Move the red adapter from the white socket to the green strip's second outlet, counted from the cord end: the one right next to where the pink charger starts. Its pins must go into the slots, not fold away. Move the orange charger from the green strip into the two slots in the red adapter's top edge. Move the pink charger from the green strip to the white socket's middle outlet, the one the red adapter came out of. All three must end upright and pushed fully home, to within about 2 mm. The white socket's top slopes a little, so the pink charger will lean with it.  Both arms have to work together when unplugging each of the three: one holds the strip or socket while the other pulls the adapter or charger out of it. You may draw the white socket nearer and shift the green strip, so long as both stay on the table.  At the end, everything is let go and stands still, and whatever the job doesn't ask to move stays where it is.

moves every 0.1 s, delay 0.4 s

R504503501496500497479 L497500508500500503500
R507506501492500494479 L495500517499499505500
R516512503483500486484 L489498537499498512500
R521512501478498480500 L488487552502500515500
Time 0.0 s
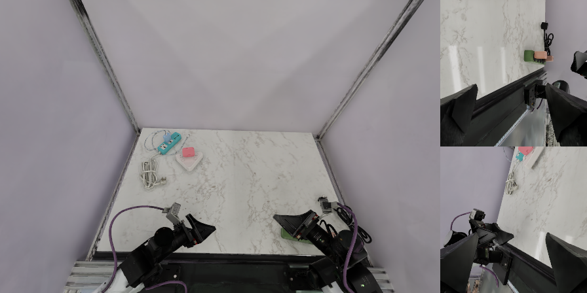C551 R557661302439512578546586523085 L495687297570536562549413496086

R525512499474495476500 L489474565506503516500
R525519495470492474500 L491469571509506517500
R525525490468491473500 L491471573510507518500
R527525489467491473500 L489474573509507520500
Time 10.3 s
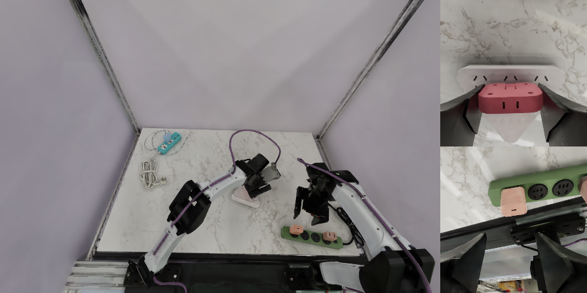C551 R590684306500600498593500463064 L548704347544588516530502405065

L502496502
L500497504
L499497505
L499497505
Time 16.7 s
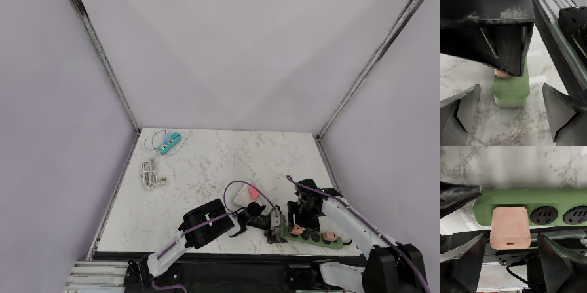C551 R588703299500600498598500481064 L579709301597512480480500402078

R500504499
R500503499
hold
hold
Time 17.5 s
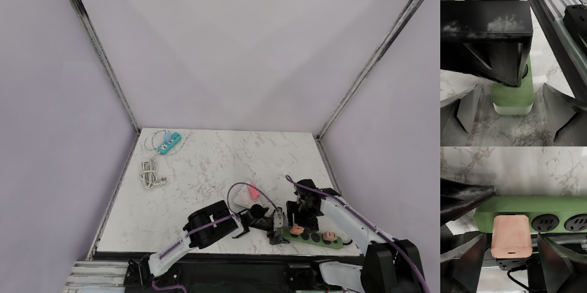C551 R588705301500600499598500481064 L583712301597512481481499402078

R500500500501500500460 L500501500500500501460
R500500499501500500460 L500501501500500501460
R500500499500500500460 L500501501500500501460
R500500499500500500460 L500501501500500501460
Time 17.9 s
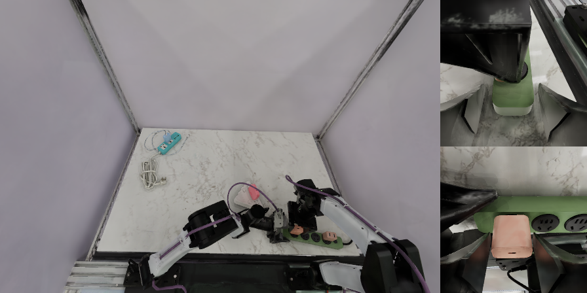C551 R588705301500600499598500481053 L583712301597512481481499402067

L497511500498500504490
L494520498497500506490
L494520498497500506490
L494520498497500506490
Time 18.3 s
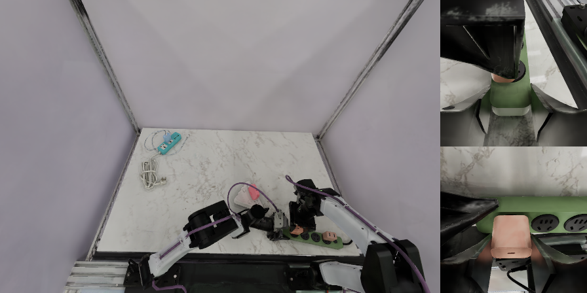C551 R589705301500600500598500481042 L583712300597512480480499402045

L494519498497500506490
L494520498497500506490
L494519498497500506490
L494519498497500506490
L494519498497500506490
L494519498497500506490
R499497500 L494519498497500506490
R499494500 L494519498497499506490
R499490500 L494519498497499506490
R499487501 L494519498497499506490
R499483501 L494519498497499506490
R499479501 L494518498497500506490
R499476501 L493518498497499506490
R499472501 L493518498497499506490
R498473501 L493518499497499506490
R498475501 L492519499497499507490
R498477501 L492520498497499507490
R498480502 L492518498497499507490
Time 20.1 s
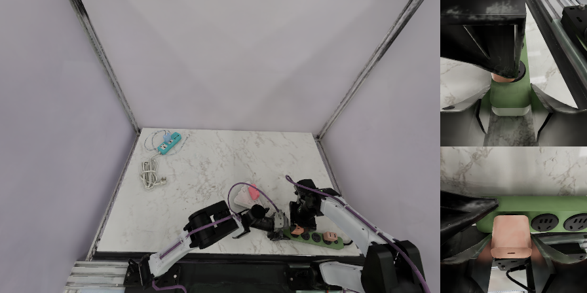C551 R589705301501600500598499481042 L584712300597512480480499402045

R498487503 L493515498498500506490
R498492504 L493515498498500505490
R498496504 L493515498498500505490
R499498503 L493515498497500505490
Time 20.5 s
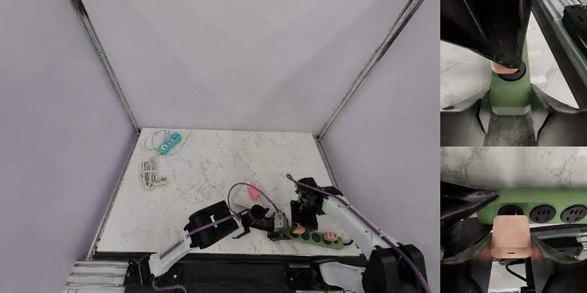C551 R589701300502600499598498482042 L584712300597512480480499402045

R499499504 L493514498498500505490
R500499503 L493514498498500505490
R500500503 L494514497498500505490
R500501502 L493514497497500505490
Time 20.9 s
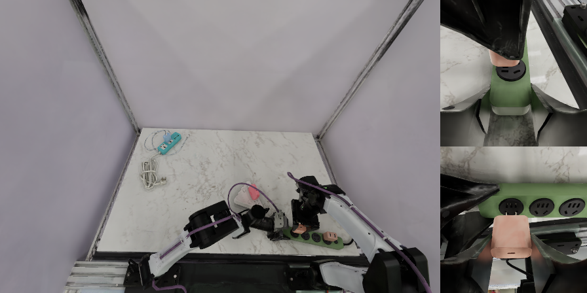C551 R589698300501600499598499482042 L584712300597512480480499402045

R500501502 L494514497498500505490
R500500502 L493514498498500505490
L493514498498500505490
R502500511 L496505499499500502490
R504499519 L499495500500500499490
R509498539 L501488501502500497490
R514500552 L503482502503500495490
R512496558498504501490 L503482502503500495490
R507491556497508502490 L503483502502500495490
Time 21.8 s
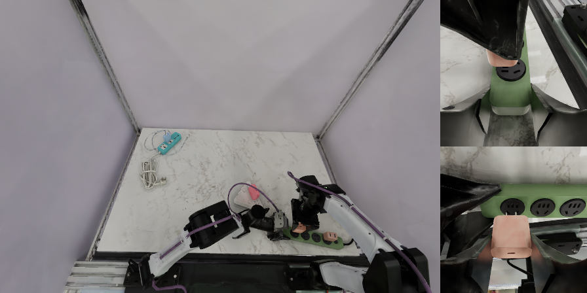C551 R588698301501600499598499482042 L584712300597512480480499402045

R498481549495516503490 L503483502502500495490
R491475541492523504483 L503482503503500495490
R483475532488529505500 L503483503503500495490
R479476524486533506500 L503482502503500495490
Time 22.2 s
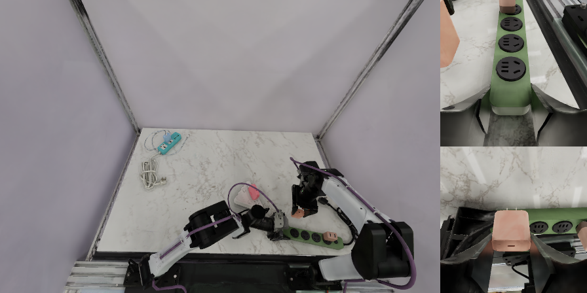C551 R591695319500600501597500476029 L584712300597512480480499402045

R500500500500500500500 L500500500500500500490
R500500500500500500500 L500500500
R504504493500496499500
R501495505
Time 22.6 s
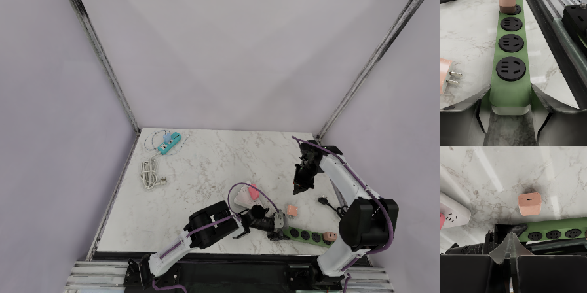C551 R589686338496600504591505458000 L584712300597512480480499402045

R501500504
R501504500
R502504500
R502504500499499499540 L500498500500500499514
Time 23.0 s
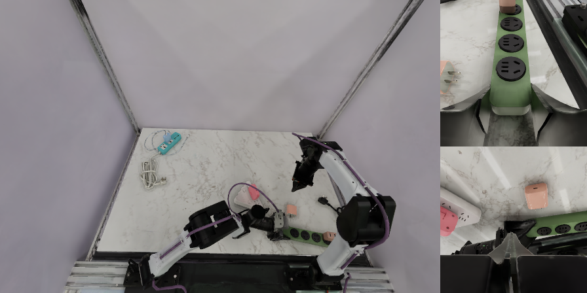C551 R588685339495600503588506454000 L584712300597512480480499402045

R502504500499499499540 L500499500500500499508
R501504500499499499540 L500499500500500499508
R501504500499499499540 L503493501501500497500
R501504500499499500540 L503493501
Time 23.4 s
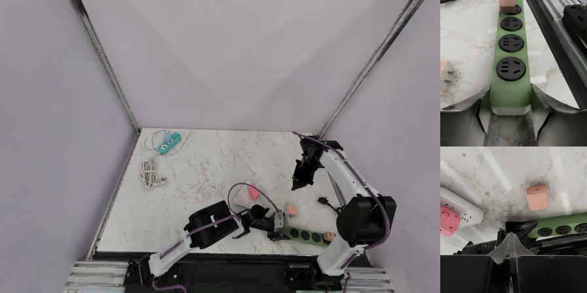C551 R588684339495600504588507454003 L584712300597512480480499402045

R501503500499499500530 L503494501
R501503499499499500508 L502494501
L503494501
L503494501
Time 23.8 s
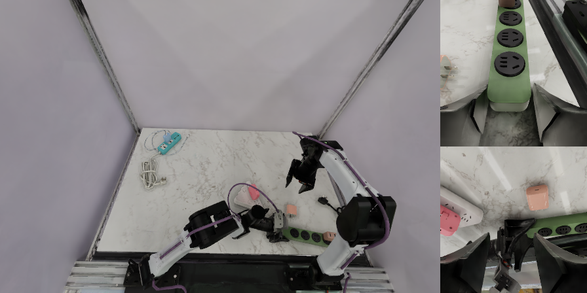C551 R588684339495600504588506454066 L583714300597514480481498402054

L502494501
L502494501
R504505493499500499500 L501487501502500500500
R508511486498500498500 L499481501502500503500
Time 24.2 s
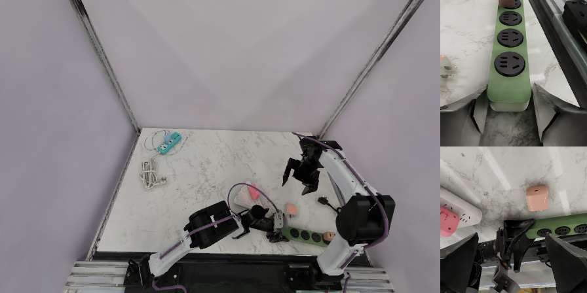C551 R588685339495600503589506454084 L583714300597514480481498402054

R515520473497501497500 L497472501503500507500
R521523464497501495500 L495463502503500510500
R521515470501501495500 L494458502504501509500
R517506481503500495500 L495455503506501507500
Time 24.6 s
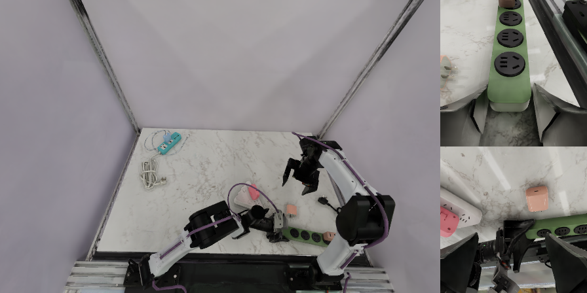C551 R588686339495600502589506455084 L583714300597514480481498402054

R510500494505499497500 L498463502506501503500
R506498499505499497500 L501471502506501500500
R504497499503500498500 L504473503506502497500
R504495499503500498500 L506471504506502494500
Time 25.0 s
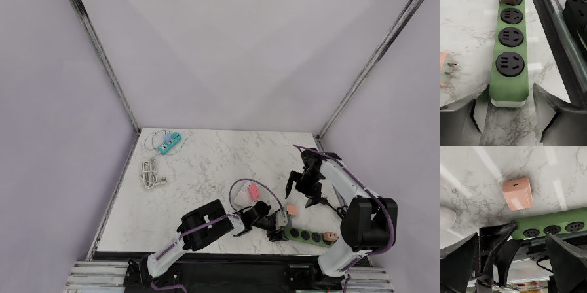C551 R592694328497600494589500454084 L581711300595524481482494402054

R503494498 L508467504507502493500
R503494498 L509465504507502491500
R503494497 L509465504506502492500
R502496498 L507469504505501492500
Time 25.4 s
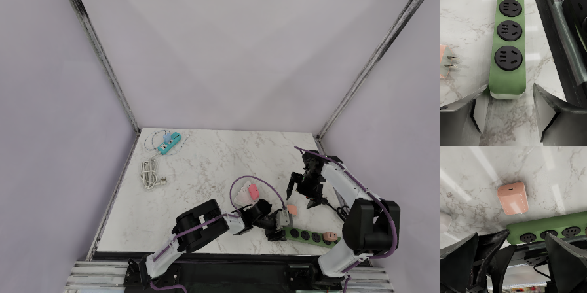C551 R594696328498600497589500454084 L579710300593533481483492402054

R501499498 L505479502503501495500
R500501498 L502493499
R500502498 L500503498
L499505498
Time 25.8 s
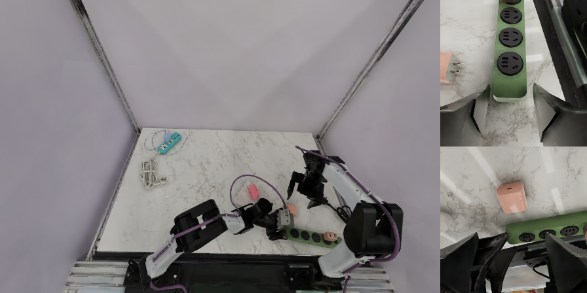C551 R594694328500600499589500455084 L580705301594530482482496402054

L499505499
L499505499
L499505499
L500505499
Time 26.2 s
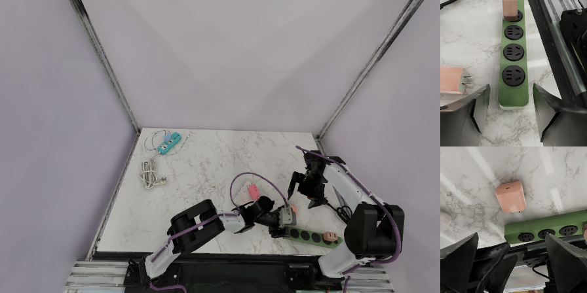C551 R595694327500600500589500455084 L581701301595527482481499402054

L500505499
L500505500
L500505500
L499505500
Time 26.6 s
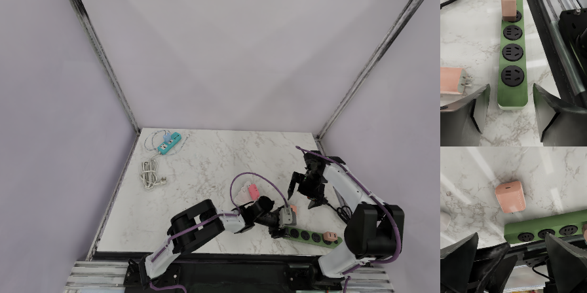C551 R595694327500600499589500455084 L581701301594527481481499402054

L500504500
L500501500
L500500500500500500500
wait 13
R499506499500497500500
R499513498500494500500
R498523498500489500500
R497529500501485501500
R496534504502482501500
R495536505503481501500
R494535508504485501500
R494534510505489501500
R496529511505493501500
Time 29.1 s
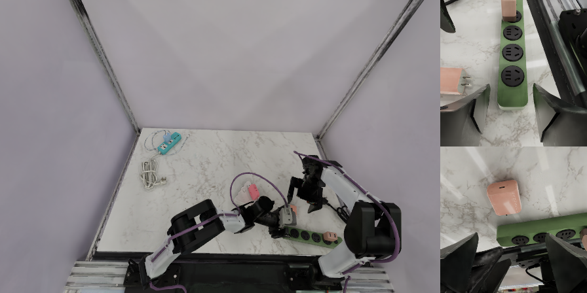C551 R595700324500600495592498461084 L581701301594527481481499402054

R496525512505495501500
R496516511505496501500
R496509510504497501500
R496504509504497501500
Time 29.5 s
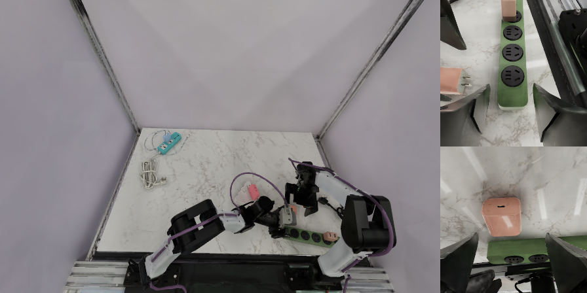C551 R595711323500600494596499472084 L581701301594527481481499402054

R495502507503497501500
R495502506502498501460
R495502504502498501460
R496501504501498500460
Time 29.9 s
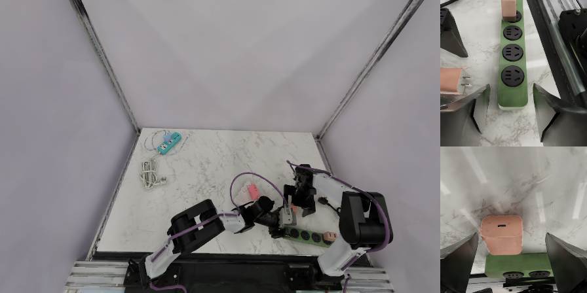C551 R595716324500600496596499473084 L581701301594527481481499402054

R497501503501498500460
R498501501500499500460
R499500502500499500460
R499500502500499500460
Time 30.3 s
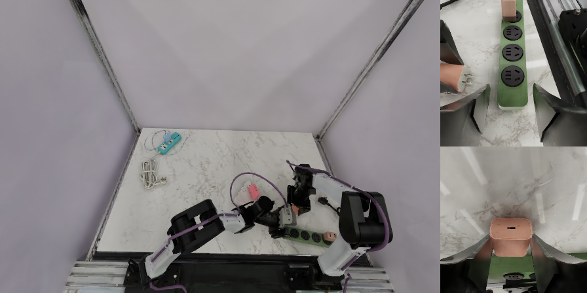C551 R595716324500600497597500474045 L581701301594527481481499402054

R499501501
R499500502
R499500501
R499500502
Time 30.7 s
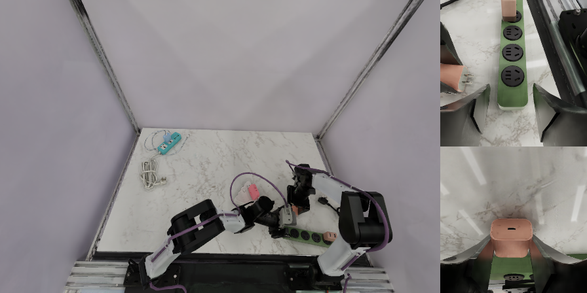C551 R594716324500600497597500475043 L581701301594527481481499402054

hold
hold
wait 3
R499492501
R499483501
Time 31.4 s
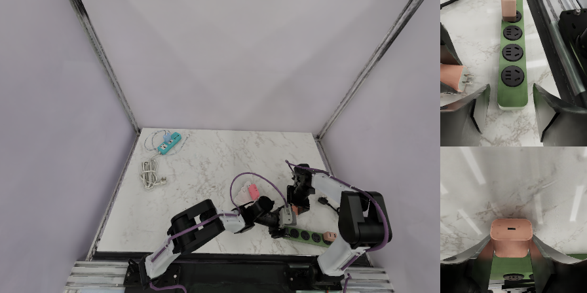C551 R594716324500600497597499476043 L581701301594527481481499402054

R499471502501501500490
R500460503
R497462507501509500490
R492467511501515500490
R485475520501525500490
R479481526500533500490
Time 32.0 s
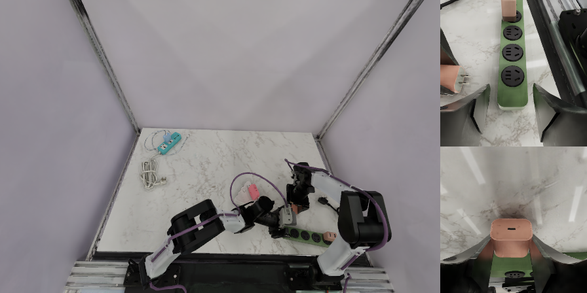C551 R594714326500600497597499477042 L581701301594527481481499402054

R476489531498539500490
R475493531497542501490
R475493532498544500490
R476493533499545500490
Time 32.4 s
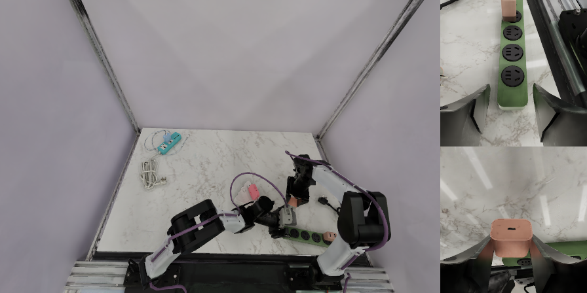C551 R591706333500600500594500466042 L581701301594527481481499402054

R476493534499546500490
R476494534498546500490
R476496534498546501490
R477498534498546501490
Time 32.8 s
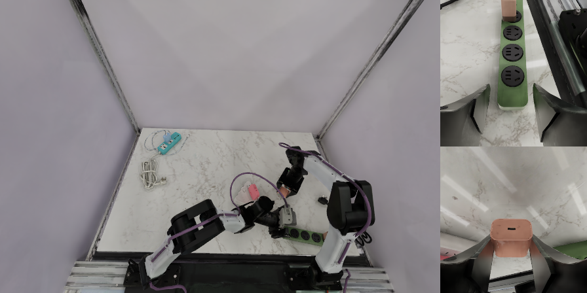C551 R583707345500600500577500436042 L581701301594527481481499402054

R478499533498545500490
R479499532498544500490
R483500527498539500490
R488501520497533500490
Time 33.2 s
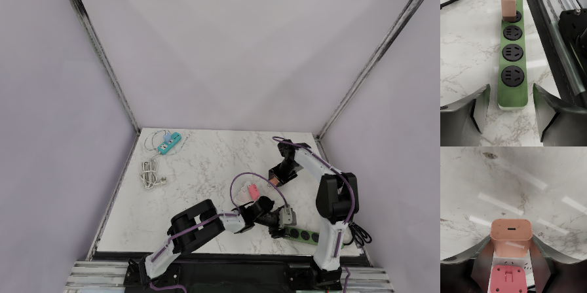C551 R575708358500600500547501412042 L581701301594527481481499402054

R496506510497524500490
R501510503497517500490
R503511498498511500490
R503511498499507500490
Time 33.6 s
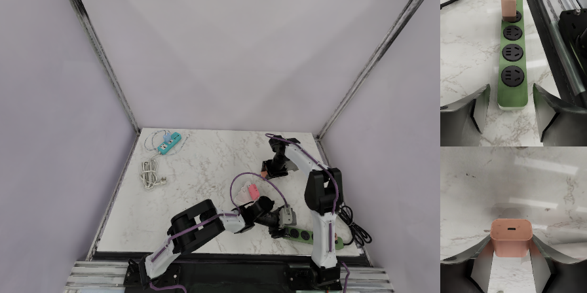C551 R567711369499600501513501401042 L581701301594527481481499402054

R504509496499505500490
R504505496499504500490
R504502496498503499490
R505502494498503499490
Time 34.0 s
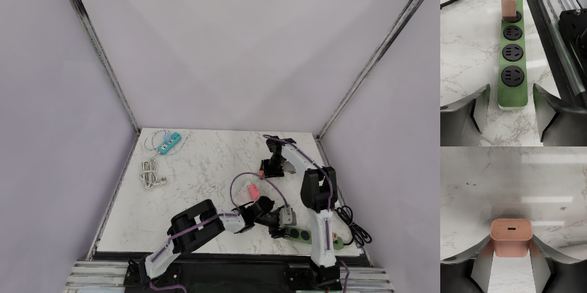C551 R565714372499600499500499400042 L581701301594527481481499402054

R505502494498503499540
R504502495498503499540
R504502495498503499540
R504497498499502499508
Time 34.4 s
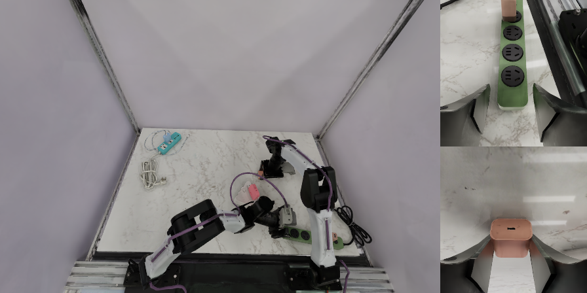C551 R565716372499600500498500400042 L581701301594527481481499402054

R504497498
R504497498
R503497498
R503497498
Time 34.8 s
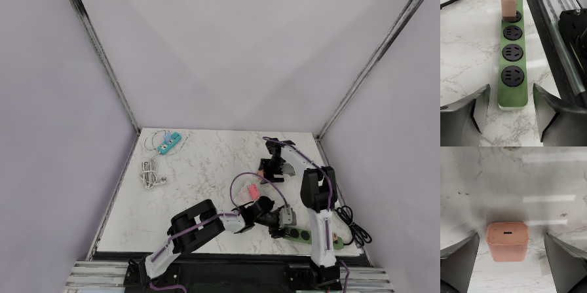C551 R565717371499600499496499400082 L581701301594527481481499402054

R503497498
R503497498
R502497498
R502497498
R501497498
R502498498
R501498499
R501498499
R500498500
R500498500
R499498501
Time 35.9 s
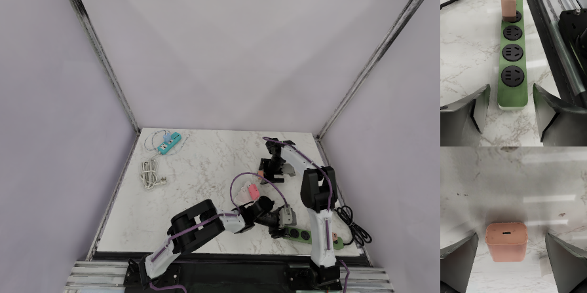C551 R566717371500600498495498400084 L581701301594527481481499402054

R499498501
R499498502
R499499502
R499489502
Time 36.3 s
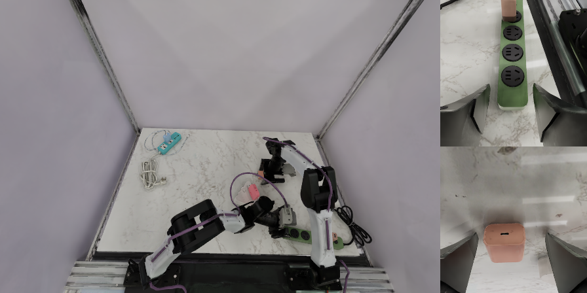C551 R566717370501600497495497400084 L581701301594527481481499402054

R499479501
R499468501502497500500
R499457505504495500500
R500459509507484498500
R502467508508474495500
R504478505507463492500
R504485505508457489500
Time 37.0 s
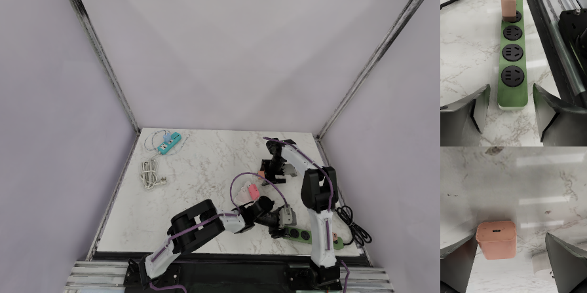C551 R567714368501600494496495400084 L581701301594527481481499402054

R502485507509452488500
R502484509510450488500
R502482512512449488500
R503482513513449489500
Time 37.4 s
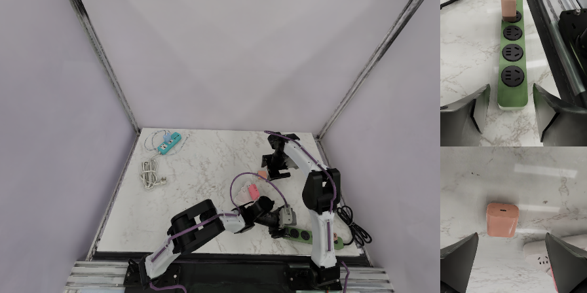C551 R569706369507600499516498401084 L581701301594527481481499402054

R504485513514449490500
R503488516516449492500
R501490519520449495500
R499490523523449499500
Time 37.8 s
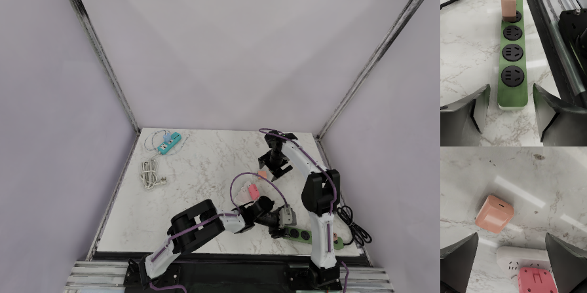C551 R570703367515599508557498418084 L581701301594527481481499402054

R496488526525449501500
R493486531526448504500
R492486532527448505500
R493486532527448506500
